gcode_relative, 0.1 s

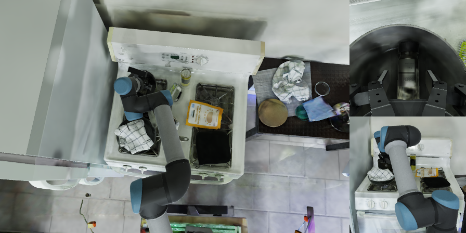R 797 377 264, 36 -17 -92, -25 -97 8, 53. Camera 351 165 1597, 21 2 -98, 10 -99 0

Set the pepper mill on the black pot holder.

G91 G1 X1.4 Y-0.8 Z-4.6 A0.0 B0.0 C0.0 S52.9
